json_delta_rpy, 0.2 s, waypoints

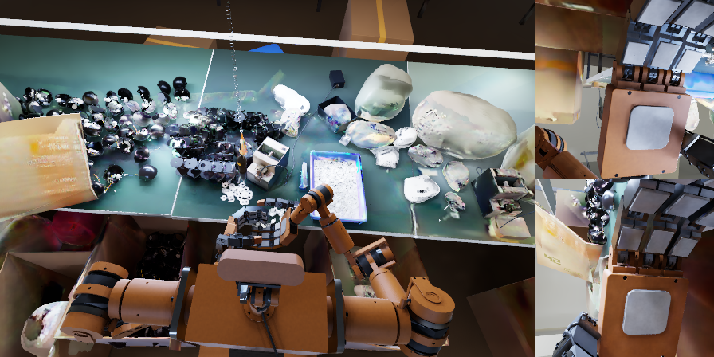R 422 43 105, 17 94 30, 76 -32 57, 114, tips -130 -32 146, -226 -161 107, -204 -194 104, -175 -220 94. L 326 25 115, -25 -96 15, 60 -28 -75, 111, tips -132 43 140, -204 168 110, -179 197 109, -150 222 99. Camera -100 -12 1269, 52 2 -86, 8 -100 2

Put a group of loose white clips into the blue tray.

{"right": {"position": {"x": 0.0, "y": 0.0, "z": -2.0}, "rotation": {"roll": -0.1, "pitch": -0.1, "yaw": -0.4}, "thumb": {"thumb_x": 0.1, "thumb_y": -0.6, "thumb_z": -0.3}, "index": {"index_x": 0.0, "index_y": 0.3, "index_z": -1.2}, "middle": {"middle_x": 0.4, "middle_y": 0.5, "middle_z": -0.5}, "ring": {"ring_x": 0.5, "ring_y": 0.4, "ring_z": 0.5}}, "left": {"position": {"x": -6.1, "y": 1.5, "z": 0.0}, "rotation": {"roll": 0.0, "pitch": 0.0, "yaw": 0.1}, "grip": 0.91, "thumb": {"thumb_x": -1.0, "thumb_y": 0.6, "thumb_z": -0.5}, "index": {"index_x": -0.2, "index_y": 0.0, "index_z": -1.2}, "middle": {"middle_x": 0.1, "middle_y": -0.3, "middle_z": -0.9}, "ring": {"ring_x": -0.3, "ring_y": 0.3, "ring_z": -0.2}}}
